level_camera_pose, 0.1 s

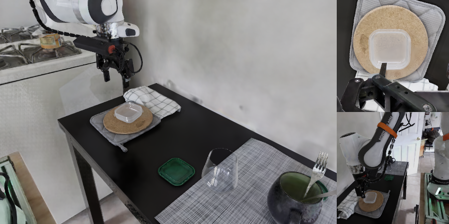R -177 358 746, 0 100 0, -84 0 54, 83. Camera 507, 1 53 85, 100 -1 0
R456590437500600500416500554083

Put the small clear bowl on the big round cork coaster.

hold
